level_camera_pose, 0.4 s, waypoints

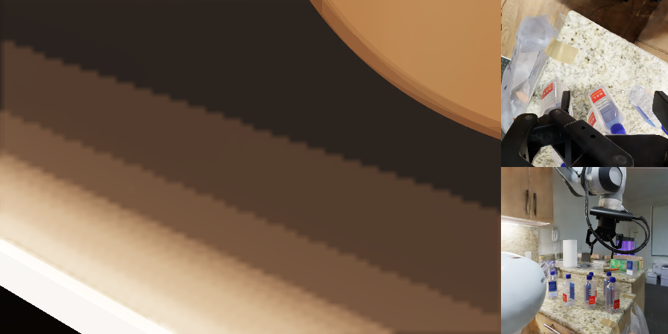R 104 434 982, -9 98 -16, -6 -16 -98, 80. Camera 741, 0 63 78, 100 0 0
R526608495491598484494484402080

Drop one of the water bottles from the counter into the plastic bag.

R510620504497600491524492403076
